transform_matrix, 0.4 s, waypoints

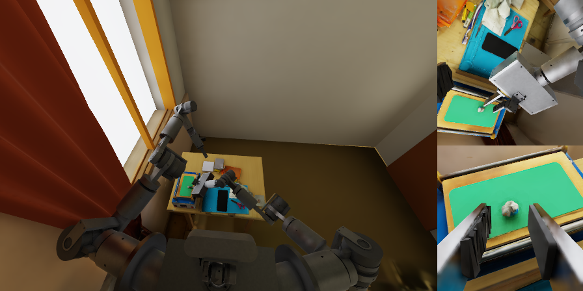R 467 219 166, 25 69 -68, 94 -34 0, 29. L 571 138 418, -28 -45 -85, -81 -35 46, 96. Camera -103 4 1277, 65 4 -76, 8 -100 1
right matrix: 0.230 0.942 0.246 0.467 0.645 -0.337 0.686 0.219 0.729 0.000 -0.685 0.166; gripper: 0.029
left matrix: 0.508 -0.814 -0.281 0.571 -0.818 -0.354 -0.453 0.138 0.269 0.460 -0.846 0.418; gripper: 0.096

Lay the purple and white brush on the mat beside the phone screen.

right matrix: 0.110 0.983 0.147 0.549 0.731 -0.180 0.658 0.115 0.673 0.035 -0.739 0.108
left matrix: 0.508 -0.814 -0.281 0.571 -0.818 -0.354 -0.452 0.138 0.268 0.460 -0.846 0.418
